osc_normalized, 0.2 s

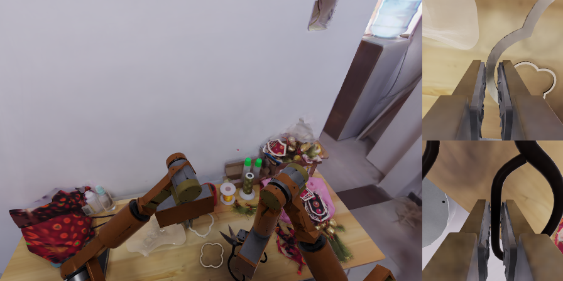R 503 -107 113, 0 0 -100, 83 -55 0, 5. L 588 85 114, 0 1 -100, 33 -94 -1, 6. Base. Camera 291 -4 720, 75 3 -66, 2 -100 -2

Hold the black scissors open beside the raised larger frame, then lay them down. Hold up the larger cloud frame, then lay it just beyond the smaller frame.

[0.025, 0.013, 0.029, -0.008, -0.007, 0.111, 1.00, 0.127, -0.090, 0.021, -0.003, -0.006, -0.001, 1.00, 0.000, 0.000, 0.000]
